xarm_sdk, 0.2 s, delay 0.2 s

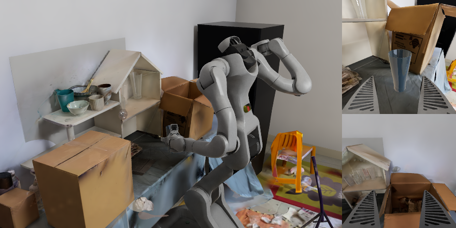R 263 -324 565, 93 3 -37, 2 -100 -2, 118. L 361 -13 136, 59 -73 -35, -78 -63 0, 119. Camera -683 1458 956, 55 -76 -34, -81 -58 0
right.set_servo_cartesian([263.4, -323.5, 565.4, -177.3, -68.5, -1.0])
right.set_gripper_position(839)
left.set_servo_cartesian([361.3, -13.0, 135.7, -180.0, -69.7, -51.0])
left.set_gripper_position(842)

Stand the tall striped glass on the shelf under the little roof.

left.set_servo_cartesian([390.8, -61.8, 115.0, -179.7, -70.4, -50.7])
left.set_gripper_position(805)
